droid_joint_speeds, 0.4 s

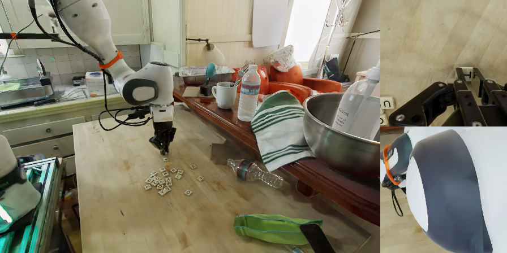R joints 6 15 -1 -138 0 153 64, 493 43 18, 0 -1 -100, 86 50 -1, 17. Camera 307 -601 478, 38 80 -46, 91 -42 1

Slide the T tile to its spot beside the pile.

[-0.01, 0.00, 0.01, 0.00, 0.00, 0.01, 0.00, 1.00]
